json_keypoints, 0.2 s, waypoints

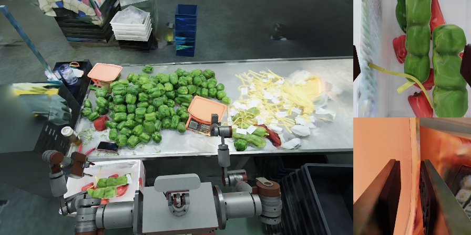R 661 -313 126, 71 -15 -69, -68 11 -72, 13. L 335 572 139, 1 -44 -90, -100 0 -1, 72. Camera -134 -2 1368, 57 -2 -82, -7 -100 -3
{"right": {"points": [576.3, -295.5, 208.6, 672.5, -314.8, 137.6, 650.3, -311.2, 114.0]}, "left": {"points": [334.2, 624.6, 246.4, 289.0, 571.8, 138.3, 381.1, 572.2, 138.8]}}

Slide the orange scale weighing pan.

{"right": {"points": [577.7, -292.5, 208.9, 668.2, -312.4, 132.1, 654.4, -310.2, 117.8]}, "left": {"points": [334.2, 624.7, 246.5, 289.7, 571.9, 138.4, 380.5, 572.2, 139.0]}}
